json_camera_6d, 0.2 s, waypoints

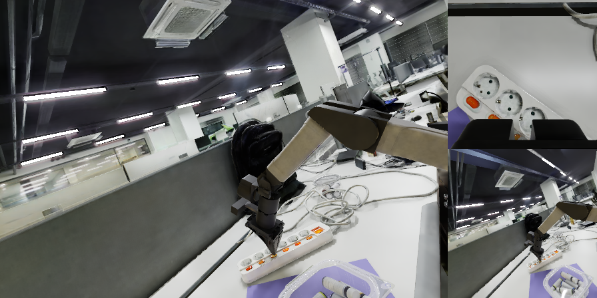R 153 313 691, -5 90 43, 65 -30 70, 0. Camera 429, -38 -93 -5
{"arm": {"position": [0.153, 0.313, 0.691], "rotation": [-0.758, -0.315, 0.571, 0.651, -0.296, 0.699], "gripper": 0.000}}

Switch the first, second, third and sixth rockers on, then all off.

{"arm": {"position": [0.132, 0.297, 0.688], "rotation": [-0.761, -0.359, 0.540, 0.641, -0.289, 0.711], "gripper": 0.000}}
